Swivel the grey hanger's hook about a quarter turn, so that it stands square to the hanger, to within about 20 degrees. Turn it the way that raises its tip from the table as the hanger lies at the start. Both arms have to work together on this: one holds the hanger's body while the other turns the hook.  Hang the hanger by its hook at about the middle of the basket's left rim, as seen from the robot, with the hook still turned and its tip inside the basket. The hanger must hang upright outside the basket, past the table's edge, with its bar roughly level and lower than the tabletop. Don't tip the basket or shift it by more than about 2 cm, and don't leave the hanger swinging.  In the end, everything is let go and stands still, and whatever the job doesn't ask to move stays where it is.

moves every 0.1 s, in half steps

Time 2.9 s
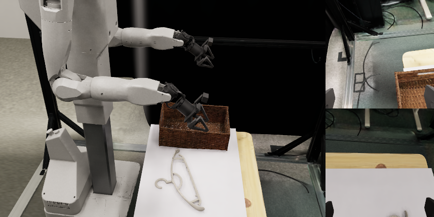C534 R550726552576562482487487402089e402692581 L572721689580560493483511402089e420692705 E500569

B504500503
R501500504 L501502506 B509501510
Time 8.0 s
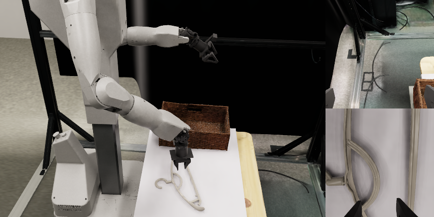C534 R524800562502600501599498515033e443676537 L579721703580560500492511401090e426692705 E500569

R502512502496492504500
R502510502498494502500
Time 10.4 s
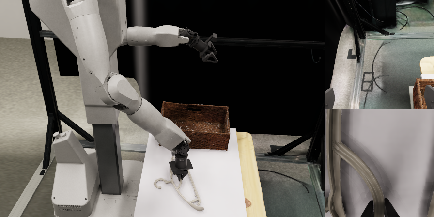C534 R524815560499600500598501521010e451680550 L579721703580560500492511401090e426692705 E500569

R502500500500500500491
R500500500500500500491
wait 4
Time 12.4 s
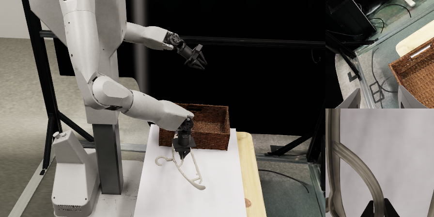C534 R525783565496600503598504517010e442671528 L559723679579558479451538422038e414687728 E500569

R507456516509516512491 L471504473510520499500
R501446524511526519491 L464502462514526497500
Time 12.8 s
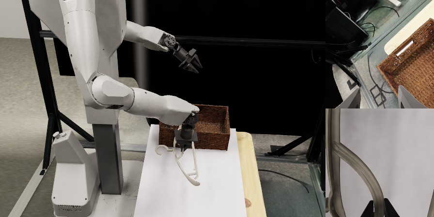C534 R525775568487599509599513505010e443670528 L553724672576559472441544432038e414684735 E500569

R510450540511526517491 L466500464516524495500
R506464532509520514491 L474500467512520497500
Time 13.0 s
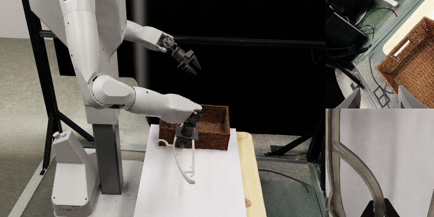C534 R525771571481597513598520495010e444670529 L549724668574560469436548440038e414683738 E500569

R516466543511518511491 L472500469512520497500
R515460553513526519491 L470498465516524495500
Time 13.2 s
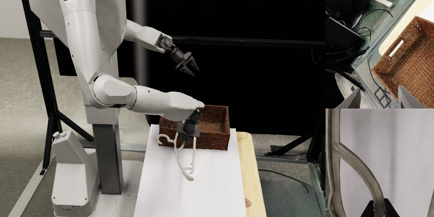C534 R526767575477596518596525489010e446671530 L546725665573560467433551446038e415682740 E500569

R518460571515532523491 L459498450518530495500
R526466577515532521491 L455502448518532495500
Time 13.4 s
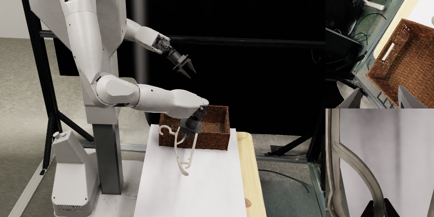C534 R528763581472593525592533480010e448672533 L541725659569562463428555457038e416681744 E500569

R515482551511518511491 L479498475512518495500
R513492553511518513491 L481496475512518495500
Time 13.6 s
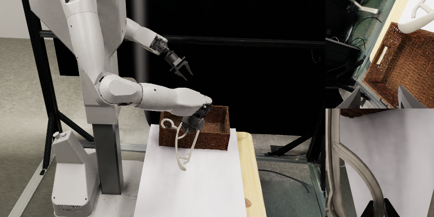C534 R530762587470590531589538475010e451674537 L538726656567563461426557465038e418680746 E500569

R513494559513526519491 L470498461516524495500
R518500575515532523491 L459498448518532495500
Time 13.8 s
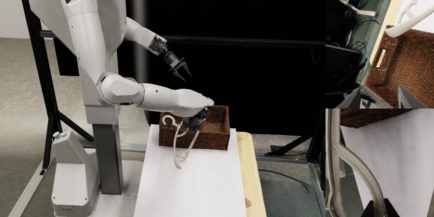C534 R531762591467587537583546468010e452675541 L534726651564564458424560475038e420679748 E500569

R522500589517532523491 L457500448518532497500
R513500561511518513491 L483496475512518495500
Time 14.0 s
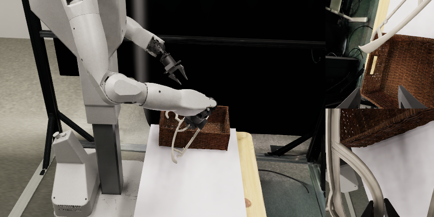C534 R533762599465582544576553463010e455677547 L529727646560566455422561486038e423678749 E500569

R513506555511518513491 L487492475512518493500
R515510551511524517491 L474498465514522495500
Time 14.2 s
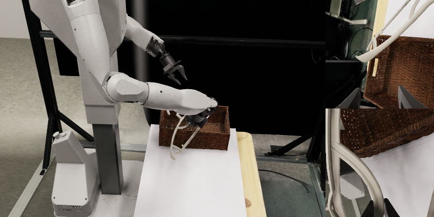C534 R534763603464579549571557459010e456678551 L528727643559567455423563494038e425678750 E500569

R512510541509520516491 L476498469510518498500
R508508548509516512491 L485494475508514498500
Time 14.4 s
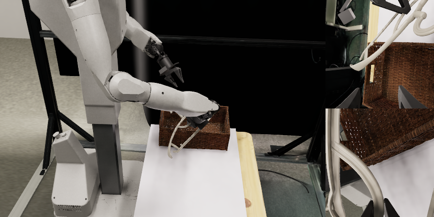C534 R535764607464576553566562456010e458679555 L524727640556569453423564501038e428677751 E500569

R510506546509516512491 L483496477508516498500
R510508540509516512491 L489494477508514496500
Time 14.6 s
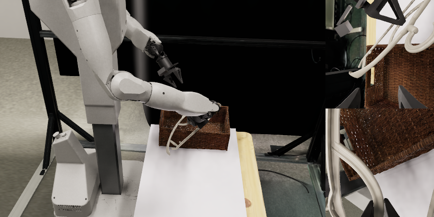C534 R535765611463573557561566455010e459680558 L523727638554569453424564506038e429677751 E500569

R508506532506512510491 L489496481506512498500
R507504526506510508491 L489498485506510498500
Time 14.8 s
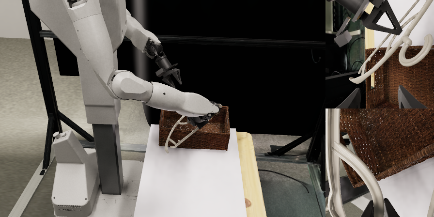C534 R535766614463571560557568454010e460681561 L521727636553570452424564510038e431677751 E500569

R509504520504508506491 L493498486504508498500
R507502518504508504491 L493498488504506498500
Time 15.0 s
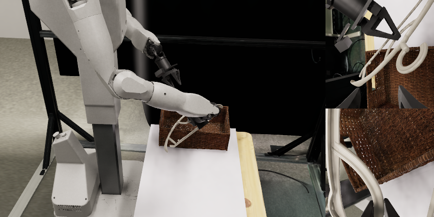C534 R536766615463570562554570453010e461681563 L521727635552570452425565513038e432677751 E500569

R507502518504508504491e508498508 L492498490504506498500
R505502518504508506491e508498508 L491498488504508500500
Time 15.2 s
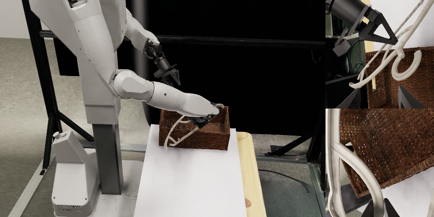C534 R537767617464568564552571453010e461681564 L519727634551571452425565516038e432677751 E500569

R505504514502506506491 L491498488504508500500
R503502512 L500496492
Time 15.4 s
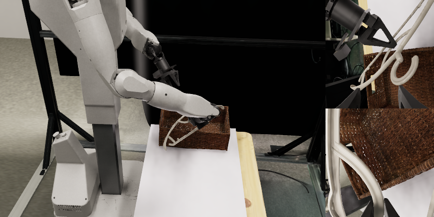C534 R537768618464568564550572452010e462681564 L519727633550572452426565518038e433677750 E500569

R504498508 L502496496
R504496504
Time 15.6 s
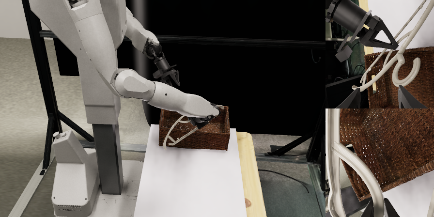C534 R537768618464567564550572452010e462681565 L519727633551571452426565518038e433677750 E500569

R504496502
R502496502
R502496502
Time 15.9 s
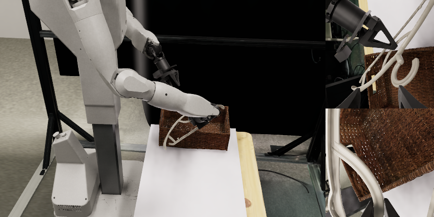C534 R537767618464567565550572452010e462681565 L519727633550572452426565518038e433677750 E500569

hold
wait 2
L496506504504504496500
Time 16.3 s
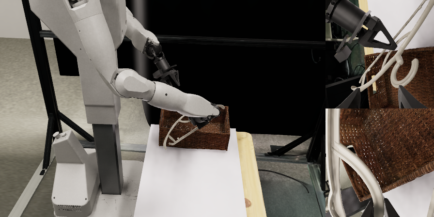C534 R537767618464567565550572452010e462681565 L519727632551571452427565519038e434677751 E500569

L494514508506510492500
L495528514511516487500
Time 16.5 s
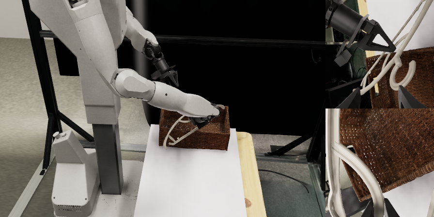C534 R537767618464567565550573452010e462681565 L517728632550571451430567524038e434677752 E500569

L499538522515520483500
L503542520517522481500
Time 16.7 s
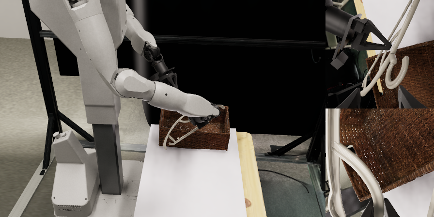C534 R537767618464567565550573452010e462681565 L517732634551570451436569533038e435675753 E500569

L505542518517524481500
L510540509517524481500
